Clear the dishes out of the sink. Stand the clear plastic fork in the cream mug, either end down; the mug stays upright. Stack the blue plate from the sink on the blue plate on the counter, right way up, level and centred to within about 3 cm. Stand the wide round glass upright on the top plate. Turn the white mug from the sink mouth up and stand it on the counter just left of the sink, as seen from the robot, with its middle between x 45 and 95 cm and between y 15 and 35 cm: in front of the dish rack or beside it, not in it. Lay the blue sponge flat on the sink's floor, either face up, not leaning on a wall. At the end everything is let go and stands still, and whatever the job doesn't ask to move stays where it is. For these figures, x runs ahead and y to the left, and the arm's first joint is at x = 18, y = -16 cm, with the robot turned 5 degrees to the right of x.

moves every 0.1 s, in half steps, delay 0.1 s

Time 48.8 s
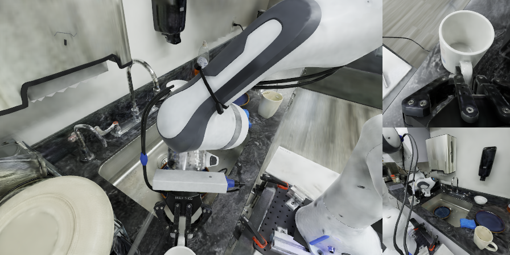C540 R496623289497574433400500504015e582490316

R499496510500500500529
R499484520500500500520
R502474536500502500512
R505466550
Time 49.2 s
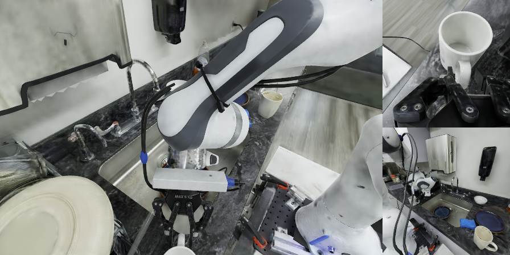C540 R496621291496574433400499505044e583490316

R510478565502506498500
R513494573504512496500
R519522577504518494500
R527546580507522492500
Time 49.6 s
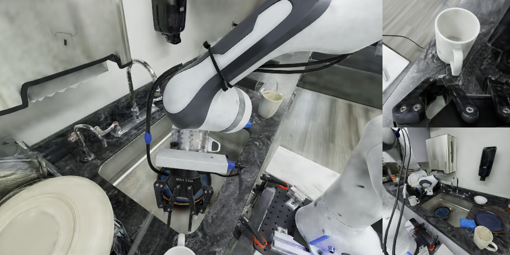C540 R495617300491575434401497511044e586489316

R527562584507526492500
R522572586508530495500
R518574585508532495500
R516574585508532497500
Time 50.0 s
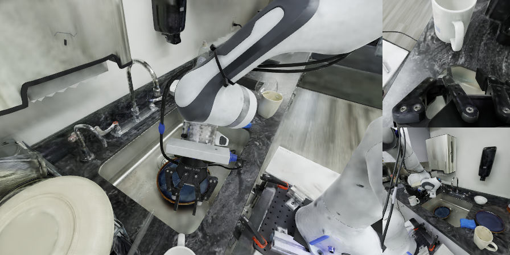C540 R499623312483577438403499525044e587489318

R516572587508530497500
R516568591506530496500
R518566593506530496500
R518564595506530496500
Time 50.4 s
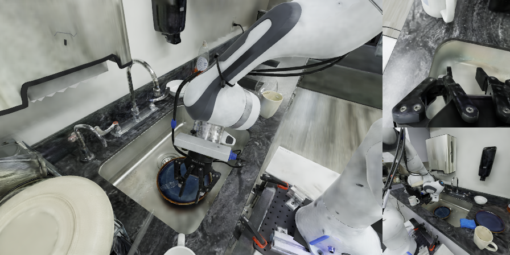C540 R501630325475579444409500541044e585490321

R518564595506530494500
R520564596508530495500
R518564595508530495500
R518564593506530494500
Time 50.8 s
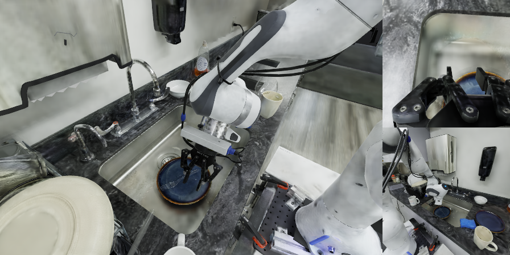C540 R503636339468581452416499555044e583491326

R518564595506530494500
R516564597507530492500
R512566599507530492500
R508566599507530492500
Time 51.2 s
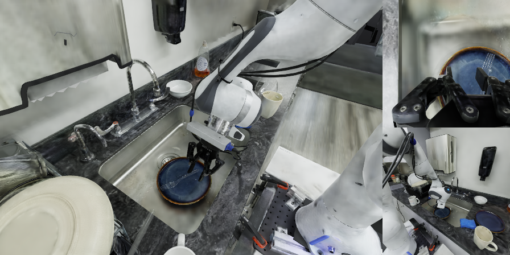C540 R507641352463584460426500568044e581492330

R501556572504522494500
R502554566502520494500
R502552560502518496500
R502550560504516496500
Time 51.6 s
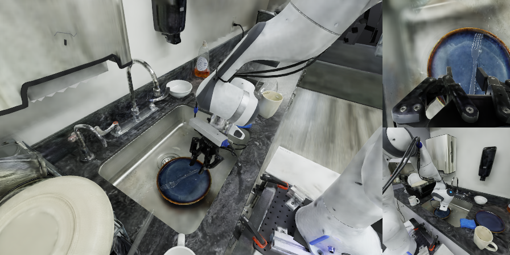C540 R507645361460585465435500576044e578495335

R503546552504514496500e462526534
R503544546502510494500e464526530
R501542540502508494500
R500540534502508494500
